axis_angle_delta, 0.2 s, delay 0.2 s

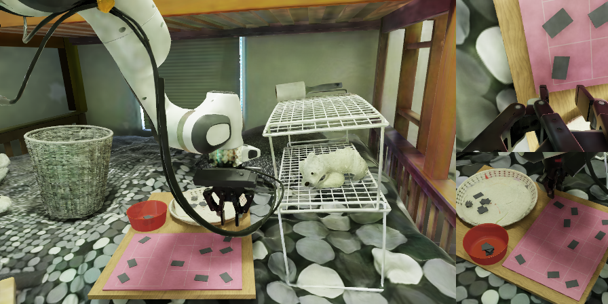R 611 126 65, 2 1 -100, -71 70 -1, 36. Camera 225 -512 488, 50 82 -29, 85 -53 -4

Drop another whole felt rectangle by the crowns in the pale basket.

position: -1.2 -0.9 -2.6; rotation: -0.09 0.23 -0.97 3.9; gripper: 3.6
